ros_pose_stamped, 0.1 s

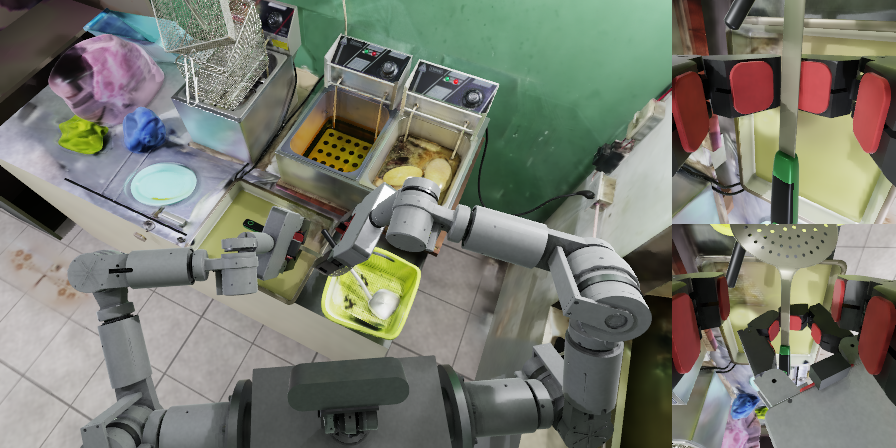R 422 7 286, 22 34 -91, -86 52 -1, 106. L 499 104 164, 40 -19 -90, -76 47 -44, 1. Camera -14 12 1239, 47 -2 -88, -7 -100 -2
right_pose: {position: {x: 0.4221, y: 0.0073, z: 0.2858}, orientation: {x: -0.481, y: 0.852, z: 0.099, w: 0.182}}
right_gripper: {position: 0.1060}
left_pose: {position: {x: 0.4993, y: 0.1041, z: 0.1644}, orientation: {x: -0.480, y: 0.847, z: -0.187, w: 0.132}}
left_gripper: {position: 0.0008}

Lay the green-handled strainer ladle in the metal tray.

right_pose: {position: {x: 0.4329, y: 0.0300, z: 0.2661}, orientation: {x: -0.480, y: 0.853, z: 0.099, w: 0.181}}
right_gripper: {position: 0.1057}
left_pose: {position: {x: 0.4993, y: 0.1044, z: 0.1643}, orientation: {x: -0.480, y: 0.847, z: -0.187, w: 0.132}}
left_gripper: {position: 0.0000}
